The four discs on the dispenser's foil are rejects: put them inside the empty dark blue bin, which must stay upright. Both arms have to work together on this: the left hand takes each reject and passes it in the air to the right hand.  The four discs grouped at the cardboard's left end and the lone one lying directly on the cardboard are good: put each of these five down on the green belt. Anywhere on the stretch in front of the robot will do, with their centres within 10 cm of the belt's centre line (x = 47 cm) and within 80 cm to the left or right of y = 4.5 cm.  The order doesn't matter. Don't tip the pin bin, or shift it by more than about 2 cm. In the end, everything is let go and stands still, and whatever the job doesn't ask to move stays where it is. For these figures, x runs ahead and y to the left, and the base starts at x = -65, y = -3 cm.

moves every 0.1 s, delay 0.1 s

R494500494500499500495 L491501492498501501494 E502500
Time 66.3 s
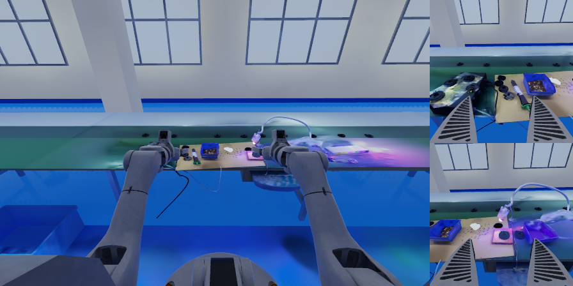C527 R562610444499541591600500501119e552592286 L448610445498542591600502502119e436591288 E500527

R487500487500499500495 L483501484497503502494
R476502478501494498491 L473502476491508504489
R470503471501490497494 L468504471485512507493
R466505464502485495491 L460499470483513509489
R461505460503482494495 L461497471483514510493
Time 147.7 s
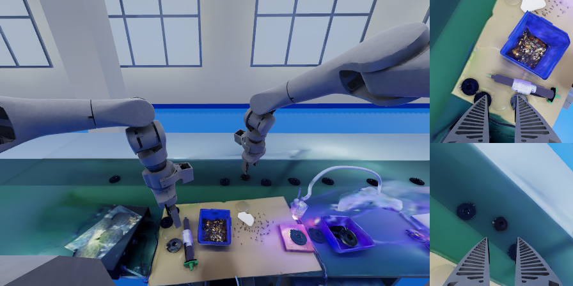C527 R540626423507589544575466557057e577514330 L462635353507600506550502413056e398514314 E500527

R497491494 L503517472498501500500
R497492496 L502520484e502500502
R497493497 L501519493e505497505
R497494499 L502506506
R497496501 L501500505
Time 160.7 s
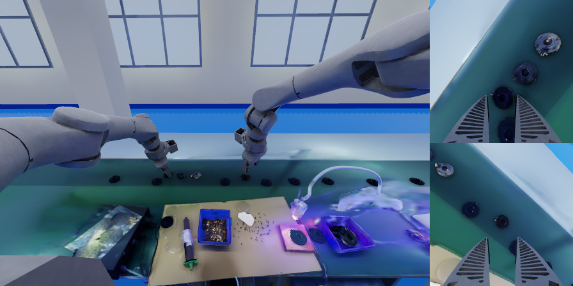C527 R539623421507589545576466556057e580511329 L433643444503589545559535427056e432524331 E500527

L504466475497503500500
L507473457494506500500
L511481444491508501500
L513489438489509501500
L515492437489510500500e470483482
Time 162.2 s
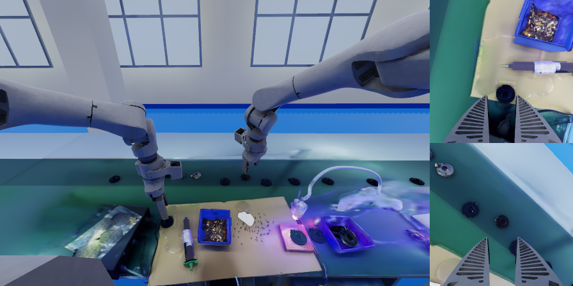C527 R539623421507589545576466556057e580511329 L450640370508600504525502403056e403505316 E500527

L501511497
L501505498
L502501499
hold
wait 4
L500507500
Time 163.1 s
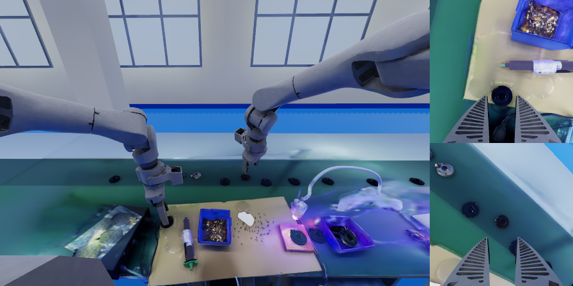C527 R539623421507589545576466556057e580511329 L450643369508600503525501403056e403508317 E500527

L501513500
L501515499
L501514499
L500511500
L500508500
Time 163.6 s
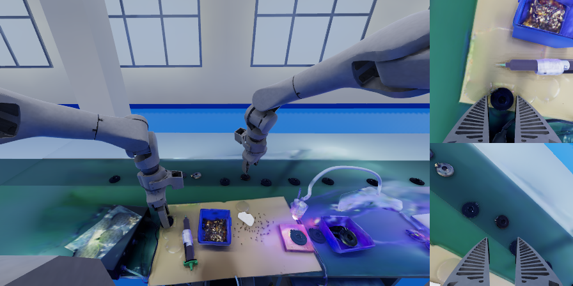C527 R539623421507589545576466556057e580511329 L450649369508600503525501403056e404510318 E500527

L500504500500500500473
L500501500500500500473
L500500501500500500483
L500500501500500500483
L500500501500500500483
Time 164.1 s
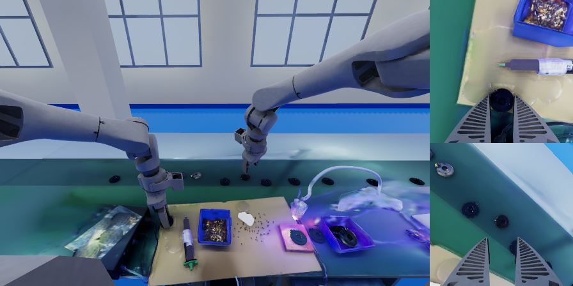C527 R539623421507589545576466556057e580511329 L450650369508600503525501403047e404510318 E500527

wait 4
L500488500
L500477500
L494466510
L489460519501499501490
L478467539506496501490
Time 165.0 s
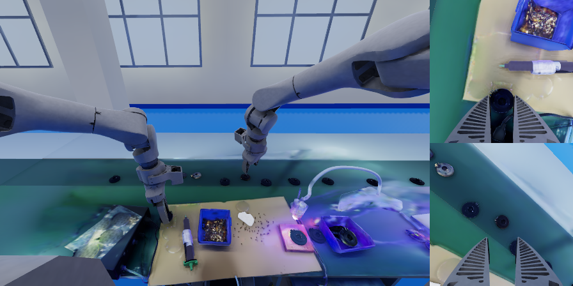C527 R539623421507589545576466556057e580511329 L449639371508600502525500403047e403506317 E500527

L471476552510493501490
L466488558511492501490
L465494562512491500490
L465499561512491500490e497517502
L465501559512491501490e500520504
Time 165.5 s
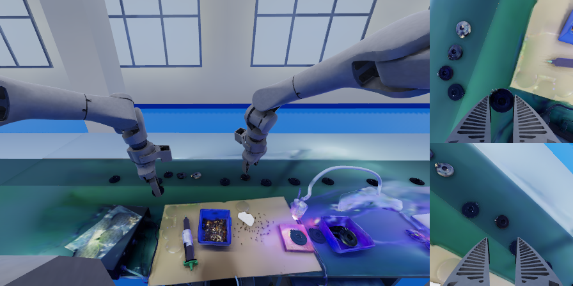C527 R539623421507589545576466556057e580511329 L434631401506597523537519409047e403506316 E500527

L463507554510491501490
L464506556511491501490
L465505559512491501490
L466507557511492501490
L470515550509493500490
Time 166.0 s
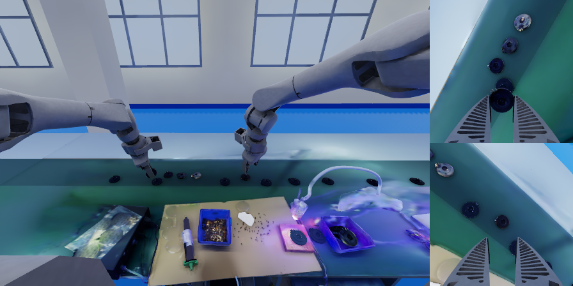C527 R539623421507589545576466556057e580511329 L416633431500591542550536422047e408515321 E500527

L475521544508494500490
L485529527505497501490
L495533513
L500526505
L501517501
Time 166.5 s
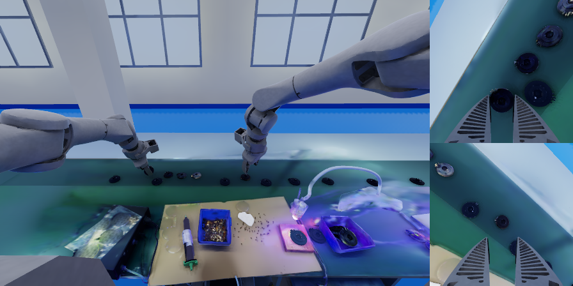C527 R539623421507589545576466556057e580511329 L409644444497587549554543427047e419526327 E500527

L501508500500500500514
L501503500500499500511
L500500501500499500510
hold
hold
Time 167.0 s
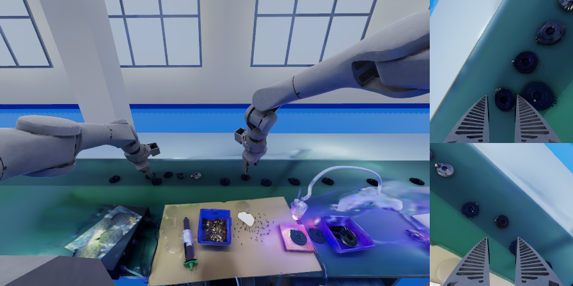C527 R539623421507589545576466556057e580511329 L409646444497587549554543428056e421528328 E500527

hold
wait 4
L500487499
L500474497
L498459488
L496452478
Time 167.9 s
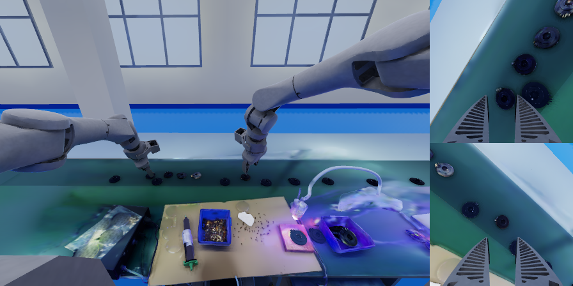C527 R539623421507589545576466556057e580511329 L411639441497588548554542427056e415523325 E500527

L494457470
L494466467
L495478471
L495485479e477494478
L496493490e487500488
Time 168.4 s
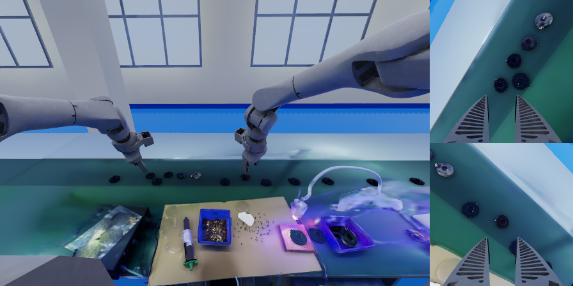C527 R539623421507589545576466556057e580511329 L410624428497587549554542428056e399512314 E500527

L496500495
L498502498
hold
hold
hold
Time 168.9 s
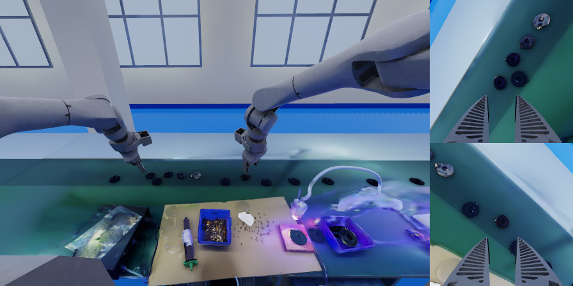C527 R539623421507589545576466556057e580511329 L409624426497587549555542428056e396512312 E500527

hold
hold
hold
hold
hold
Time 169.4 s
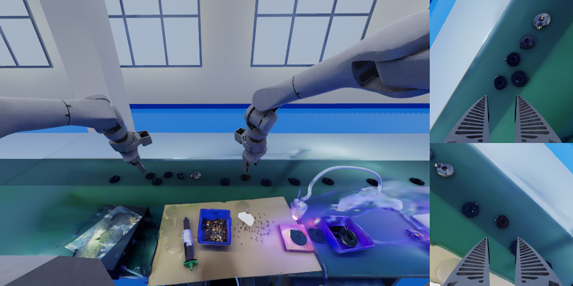C527 R539623421507589545576466556057e580511329 L409624427497587549555542428056e396512312 E500527

hold
hold
hold
hold
hold
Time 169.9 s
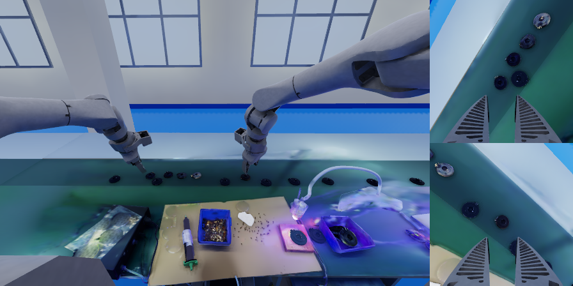C527 R539623421507589545576466556057e580511329 L409624427497587549555542428056e396512312 E500527

done
